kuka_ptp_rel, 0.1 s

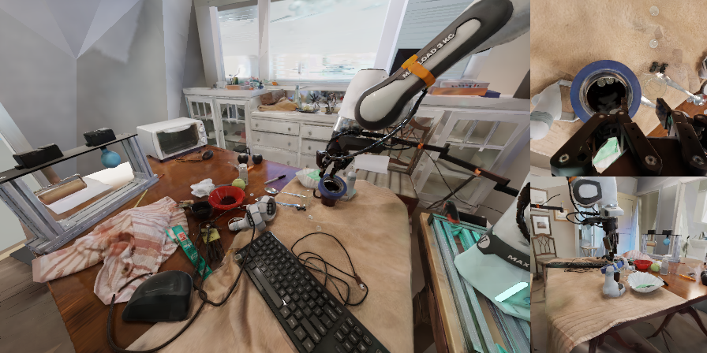R joints -9 -6 -1 -149 10 154 31, 471 -73 160, 19 6 -98, 75 64 18, 40. Camera 360 544 498, 46 -73 -51, -85 -52 -2

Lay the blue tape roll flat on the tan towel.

PTP_REL {A1 -0.13, A2 0.04, A3 0.11, A4 0.04, A5 0.04, A6 0.00, A7 -0.05}
GRIP(39.6)
